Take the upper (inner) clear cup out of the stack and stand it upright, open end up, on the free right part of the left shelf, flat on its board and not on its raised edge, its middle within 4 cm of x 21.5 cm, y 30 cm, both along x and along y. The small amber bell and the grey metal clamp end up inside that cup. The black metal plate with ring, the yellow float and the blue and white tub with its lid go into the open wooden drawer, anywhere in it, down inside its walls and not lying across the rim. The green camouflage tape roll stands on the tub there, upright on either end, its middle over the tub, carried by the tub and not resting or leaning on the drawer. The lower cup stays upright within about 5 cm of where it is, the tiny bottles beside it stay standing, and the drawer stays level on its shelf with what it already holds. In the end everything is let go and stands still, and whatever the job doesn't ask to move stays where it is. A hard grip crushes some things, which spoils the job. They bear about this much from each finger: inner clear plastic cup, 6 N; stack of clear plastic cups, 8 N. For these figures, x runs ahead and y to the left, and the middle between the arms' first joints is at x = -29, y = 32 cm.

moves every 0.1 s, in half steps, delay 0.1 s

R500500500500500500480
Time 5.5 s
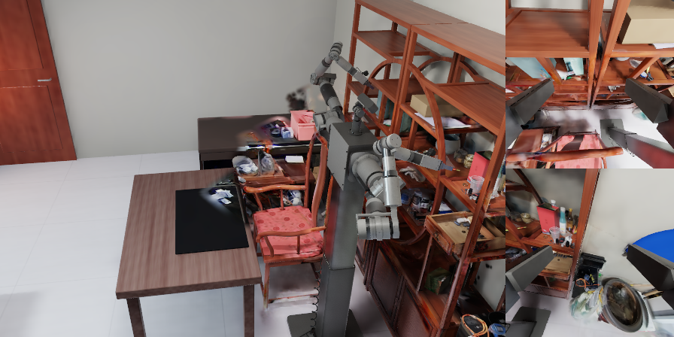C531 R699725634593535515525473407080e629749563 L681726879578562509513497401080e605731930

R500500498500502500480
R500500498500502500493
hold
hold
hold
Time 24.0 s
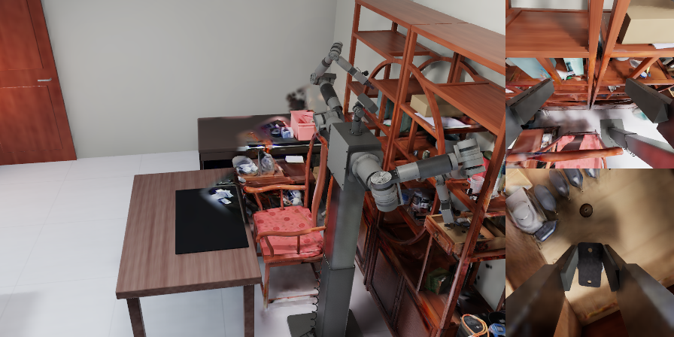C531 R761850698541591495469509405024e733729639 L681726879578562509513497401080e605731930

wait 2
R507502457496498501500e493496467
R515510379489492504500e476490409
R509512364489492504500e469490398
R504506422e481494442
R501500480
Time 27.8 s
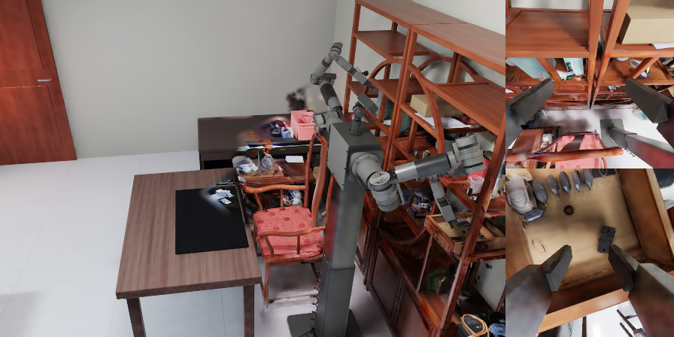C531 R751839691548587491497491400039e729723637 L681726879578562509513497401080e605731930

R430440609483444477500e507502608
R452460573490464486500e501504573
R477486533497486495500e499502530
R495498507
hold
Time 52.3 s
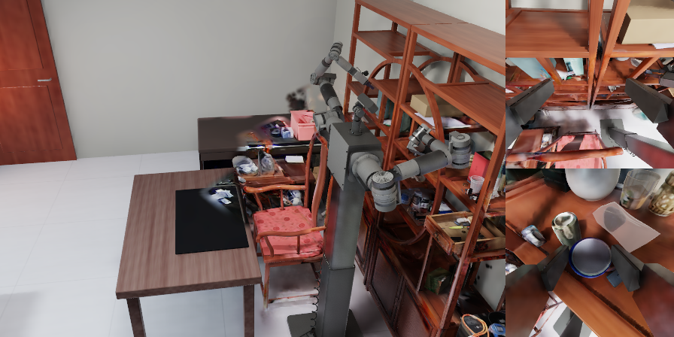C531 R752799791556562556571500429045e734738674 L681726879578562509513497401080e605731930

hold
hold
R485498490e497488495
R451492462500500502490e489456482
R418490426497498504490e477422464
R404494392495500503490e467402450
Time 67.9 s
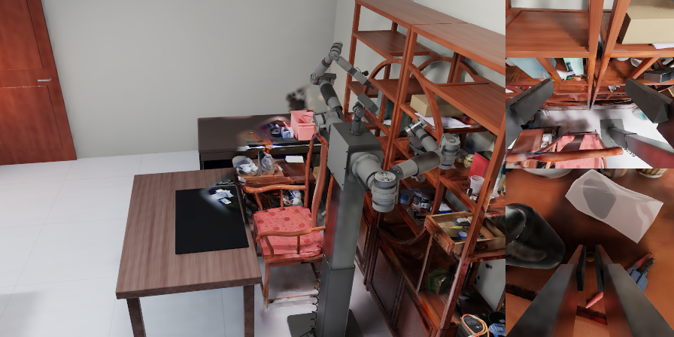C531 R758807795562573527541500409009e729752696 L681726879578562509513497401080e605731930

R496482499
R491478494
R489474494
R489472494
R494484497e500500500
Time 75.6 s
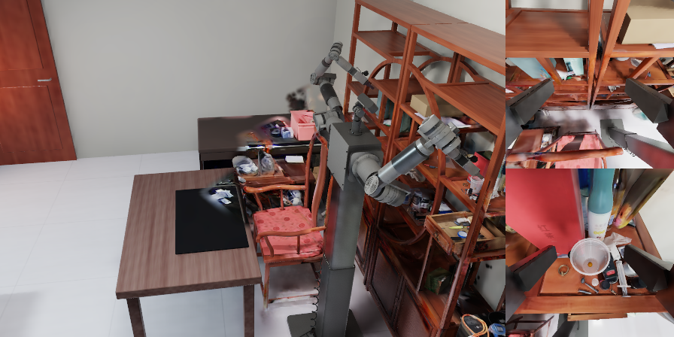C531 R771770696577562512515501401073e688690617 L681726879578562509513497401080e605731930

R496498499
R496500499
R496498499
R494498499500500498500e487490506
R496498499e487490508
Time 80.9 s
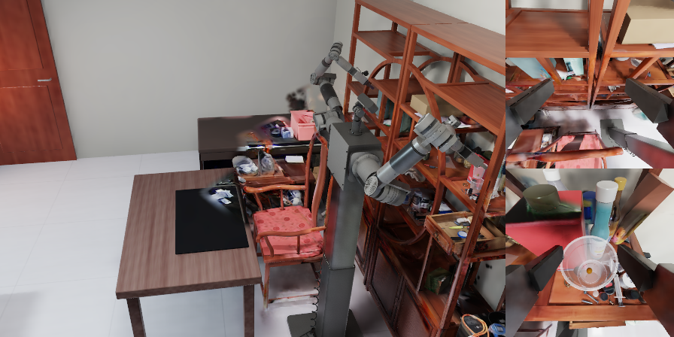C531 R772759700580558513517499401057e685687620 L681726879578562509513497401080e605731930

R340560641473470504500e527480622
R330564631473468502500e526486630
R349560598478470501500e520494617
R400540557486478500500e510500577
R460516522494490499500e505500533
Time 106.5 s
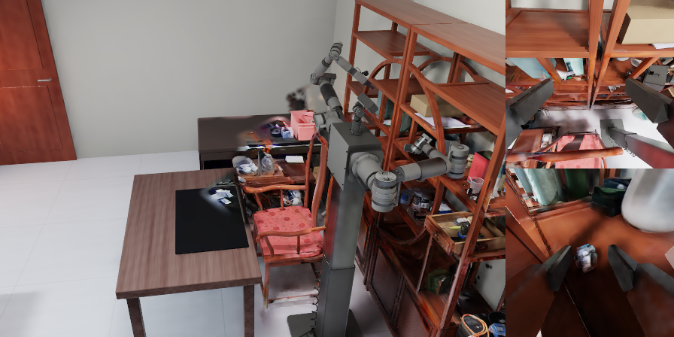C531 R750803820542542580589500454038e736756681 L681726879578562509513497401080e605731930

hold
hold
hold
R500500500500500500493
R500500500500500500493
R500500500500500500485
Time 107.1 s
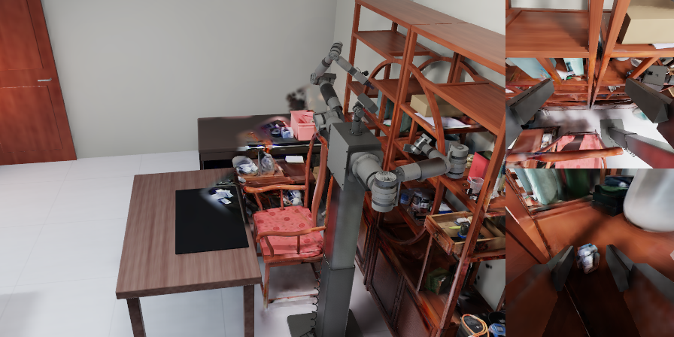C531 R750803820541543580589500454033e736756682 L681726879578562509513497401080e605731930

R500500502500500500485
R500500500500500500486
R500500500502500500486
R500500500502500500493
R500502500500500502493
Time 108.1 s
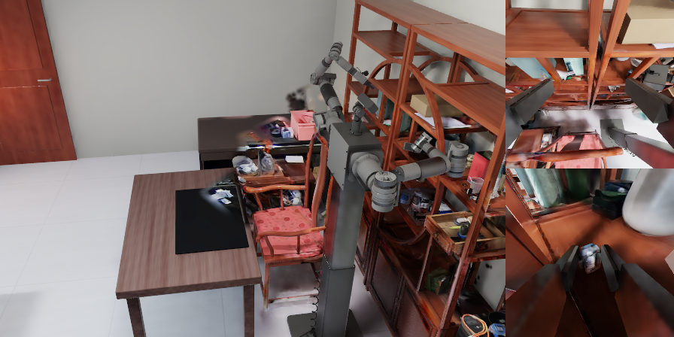C531 R749801820541542581589500454023e736755681 L681726879578562509513497401080e605731930

R491478482
R493478483
R495486491e504504488
R500494498e503510494
hold
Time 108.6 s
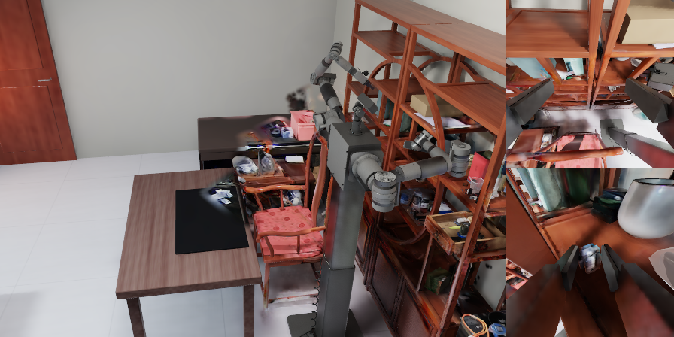C531 R748796817542542581589499454023e737752678 L681726879578562509513497401080e605731930

hold
hold
R500500498500502502490e500496502
R506500491497508504490e497490508
R511498483493518505490e492480515
R514496476491526509490e486470526
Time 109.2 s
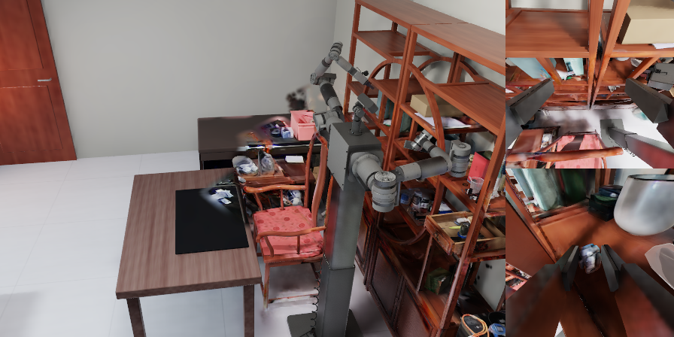C531 R749797815545545577586501450023e736751679 L681726879578562509513497401080e605731930

R513490468493532509490e483462530
R513486457493538507490e479458533
R510482447491542505490e474454536
R503474442493544505490e470454538
R500470433494546501490e468454537
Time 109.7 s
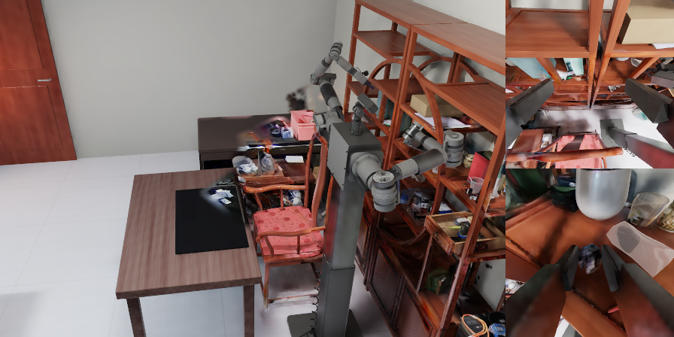C531 R753795802565554554563502422023e731742687 L681726879578562509513497401080e605731930

R495466430494544497490e466456535
R488464431497540495490e466460533
R486464437499536496490e469464528
R486468445499532494490e474472524
R486474459499524494490e479480521
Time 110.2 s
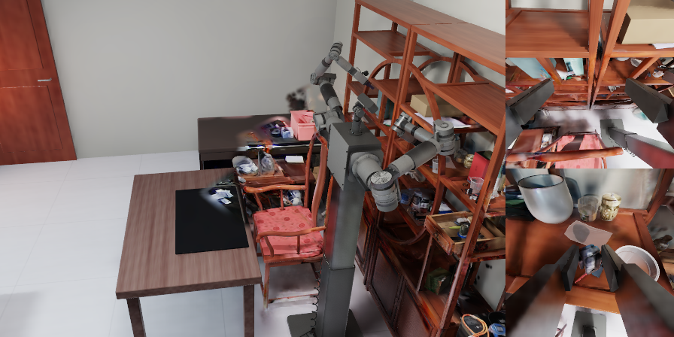C531 R752787783581554523528498404023e724732695 L681726879578562509513497401080e605731930

R492484476499512496490e488488510
R495492491e495494503
hold
hold
hold
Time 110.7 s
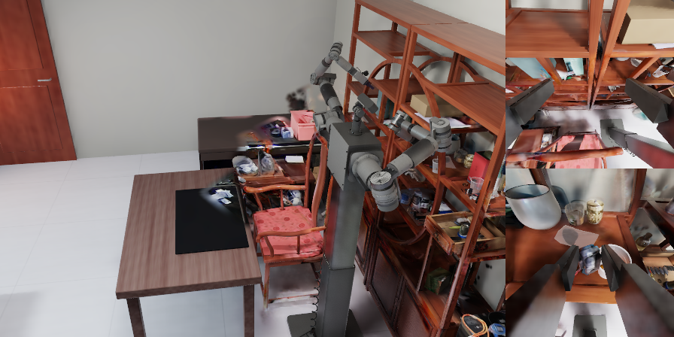C531 R751784779584552515520497402023e721730697 L681726879578562509513497401080e605731930

hold
R505502481502512502490e500500500
R515506442505532505490e500502502
R514504437505534505490e500502500
R504502472502516502490e500502502
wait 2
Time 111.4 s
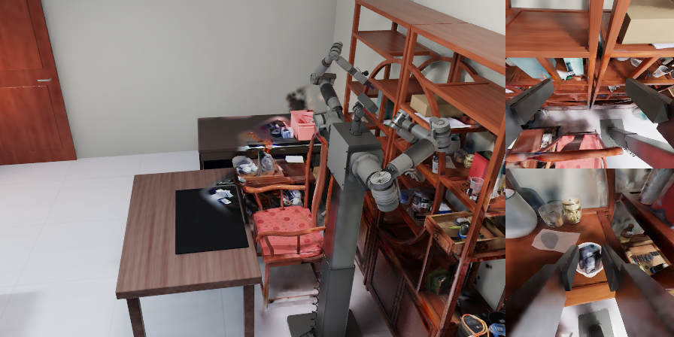C531 R752784769584554501501500400023e721730697 L681726879578562509513497401080e605731930

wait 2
R512506502499500506490
R522512503500502512490
R518508501500504510490
R512512500500504510490
R514520500499504516490
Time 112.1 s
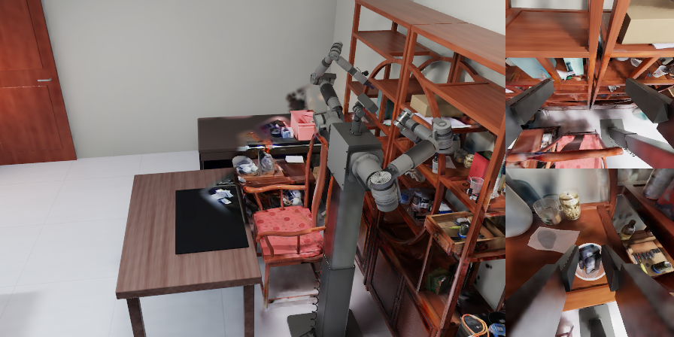C531 R755786769580560500500500400023e722732696 L681726879578562509513497401080e605731930

R514524500500502514490
R510526500501502508490
R506520499e510526500
R504520499501502508490e512528500
R500530500501504516490
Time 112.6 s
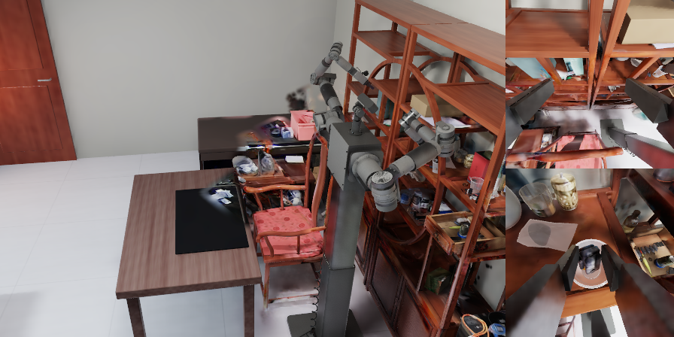C531 R758792770574567498498500400023e725736696 L681726879578562509513497401080e605731930

R502522498500504512490
R502510500
R500508500
R500504500500500500514
R500502500500500500505
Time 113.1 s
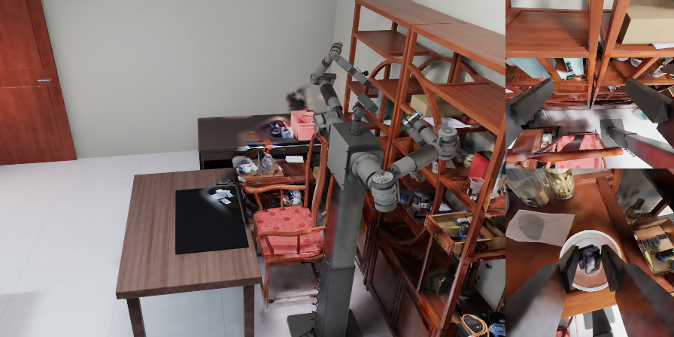C531 R758795770570572497496500400027e726739696 L681726879578562509513497401080e605731930

hold
hold
hold
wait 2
R498488500499498494500
R494476499500496488500
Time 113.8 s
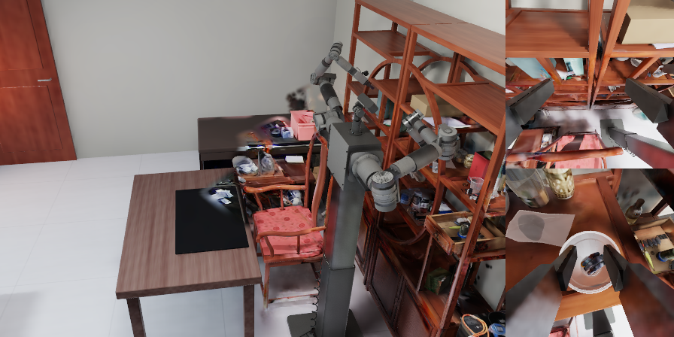C531 R758795770570571497496500400028e726739696 L681726879578562509513497401080e605731930

R494474501500496488500
R492474501500496488500
R486474502500496486500
R486482502500498490532
R490492500499498494532e499506506
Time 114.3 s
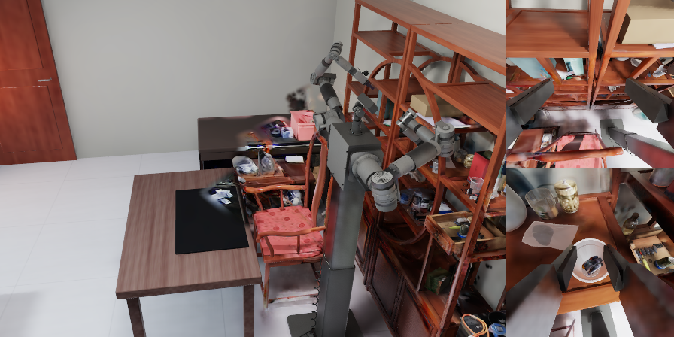C531 R756789770578563499499500400037e725736696 L681726879578562509513497401080e605731930

R492494501499498496513e502510502
R490498500500498498500
R492498501501498496500
R494496501
R494496501501500496500
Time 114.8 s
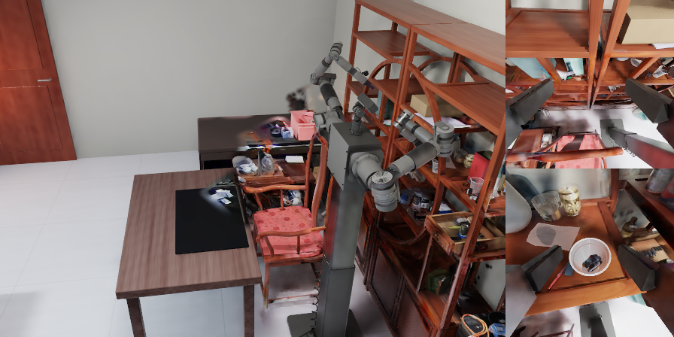C531 R754788770580560500500500400060e724736697 L681726879578562509513497401080e605731930

R498498500
R496498499
R496498499
R496498501498498498500
R496498501
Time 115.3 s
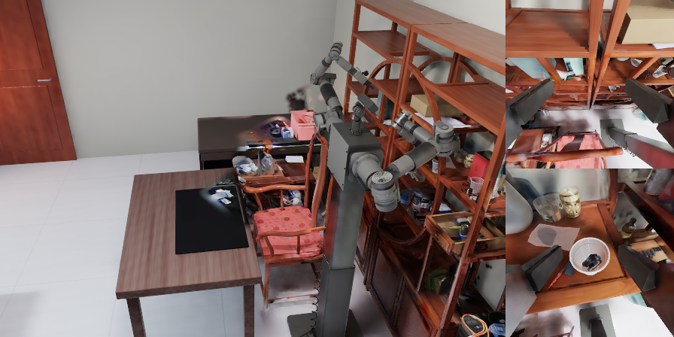C531 R753787770581558500500500400060e724736698 L681726879578562509513497401080e605731930

R494498501e502510502
R494498501e504512503
R494502501500500498500
R496500499
R494500501
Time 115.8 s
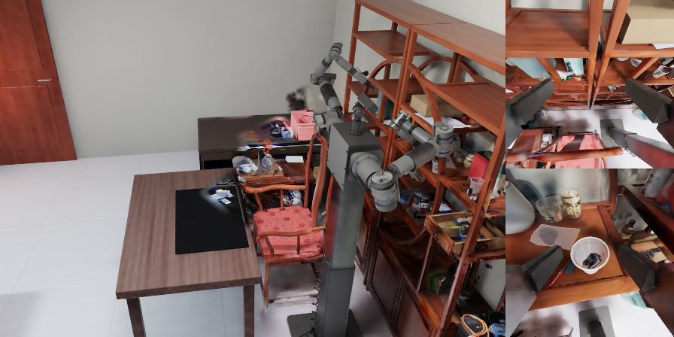C531 R752787770582557500501500400060e724737698 L681726879578562509513497401080e605731930

R496498501
R496498501500498498500
hold
hold
hold
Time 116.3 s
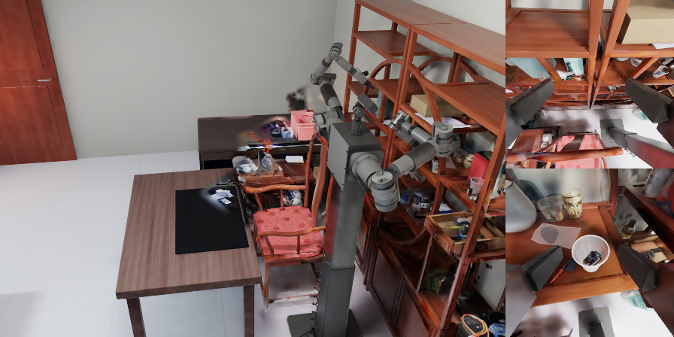C531 R751787770583556501502500400060e723736698 L681726879578562509513497401080e605731930

hold
R478496501501494504500e497484493
R426492496502482512500e489452482
R391490483499476516500e480428475
R410490478496482512500e481438481
R465490488500494502500e489470490
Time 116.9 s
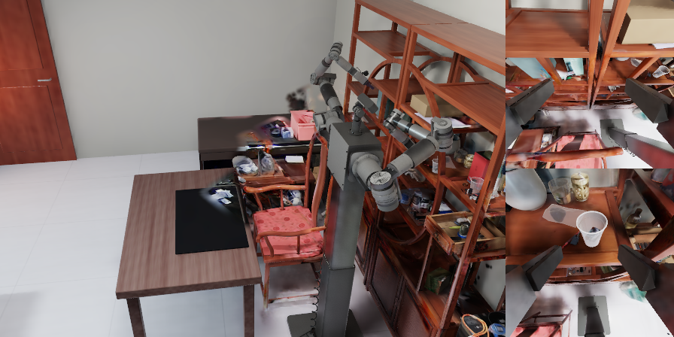C531 R735787768576564510513500401060e721728696 L681726879578562509513497401080e605731930

R494496497
hold
hold
hold
hold
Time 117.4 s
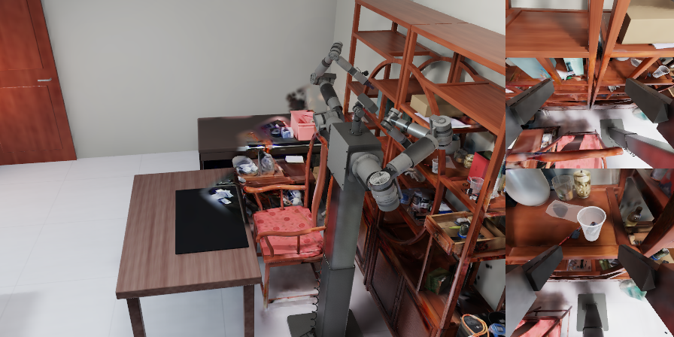C531 R732786767576565512515500401060e720725695 L681726879578562509513497401080e605731930

hold
hold
hold
hold
hold
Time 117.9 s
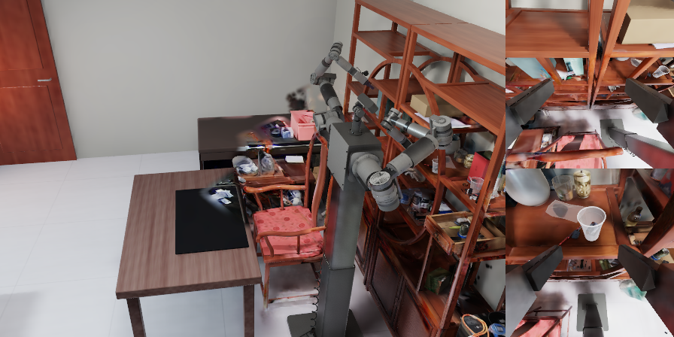C531 R732786767576565512515501401060e720725695 L681726879578562509513497401080e605731930

hold
hold
hold
hold
hold
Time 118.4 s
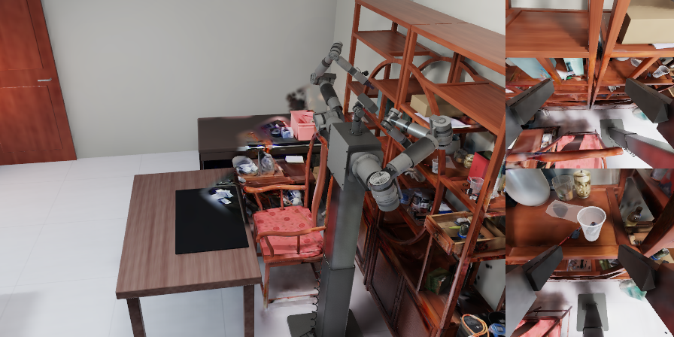C531 R732786767576565512515501401060e720725695 L681726879578562509513497401080e605731930

done
